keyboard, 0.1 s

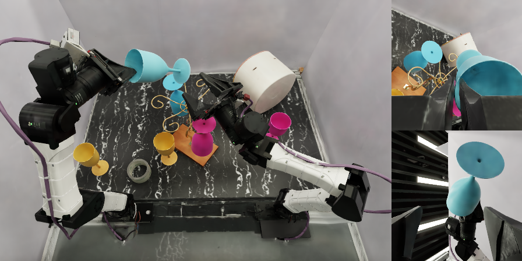R -13 480 426, -54 -34 77, -54 84 -1, 87. L -189 432 442, 37 26 89, 68 -73 -7, 5. Camera 959, -3 86 51, 100 3 0

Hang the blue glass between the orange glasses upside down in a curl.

L> d3 r1 s2 x5
